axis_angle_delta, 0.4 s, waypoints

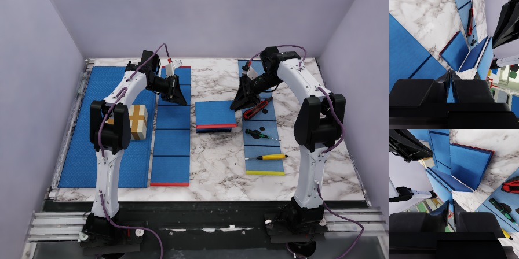R 400 -137 141, -2 75 -67, -3 -67 -75, 9. L 469 53 89, 2 -85 -53, -48 -47 74, 0. Camera -94 40 851, 49 -3 -87, -6 -100 0

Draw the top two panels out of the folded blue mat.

right position: -0.2 0.0 1.9; rotation: -0.46 -0.67 -0.57 2.3; gripper: 0.0
left position: 0.0 0.0 0.1; rotation: 0.34 0.93 0.15 0.4
